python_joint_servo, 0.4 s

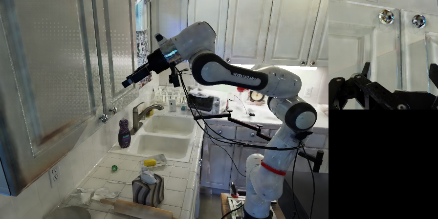R joints -2 -24 9 -98 0 133 5, 569 104 633, 85 6 -53, -8 100 0, 87. Camera 358 871 811, 9 -94 -34, -100 -9 0
arm.servo_j([-0.027, -0.411, 0.162, -1.711, 0.002, 2.326, 0.085])
arm.gripper.move(0.087)

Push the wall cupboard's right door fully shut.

arm.servo_j([-0.028, -0.404, 0.163, -1.704, 0.001, 2.331, 0.085])
arm.gripper.move(0.088)
